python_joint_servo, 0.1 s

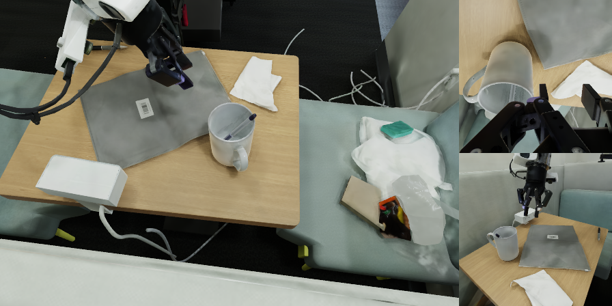R joints -25 31 35 -118 12 145 -100, 572 164 176, -6 41 -91, -100 -9 2, 42. Camera 929 244 552, -46 0 -89, 0 100 0
arm.servo_j([-0.432, 0.548, 0.610, -2.054, 0.202, 2.535, -1.753])
arm.gripper.move(0.042)

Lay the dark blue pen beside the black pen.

arm.servo_j([-0.242, 0.691, 0.518, -1.794, 0.089, 2.428, -1.584])
